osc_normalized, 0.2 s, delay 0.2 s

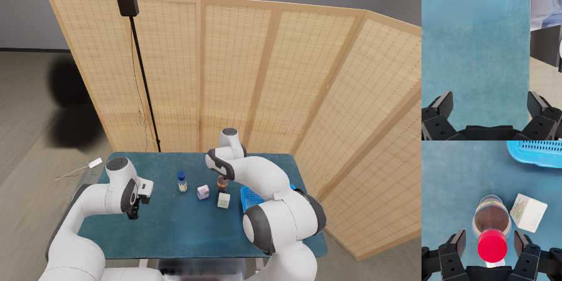R 556 -101 224, -1 0 -100, -98 -18 1, 57. L 297 292 298, 0 0 -100, -100 0 0, 85. Camera -85 -13 1155, 69 0 -72, 3 -100 3

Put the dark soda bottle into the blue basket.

[0.001, -0.001, 0.003, -0.001, 0.005, 0.001, 1.00, 0.000, 0.000, 0.000, 0.000, 0.000, 0.000, -1.00]
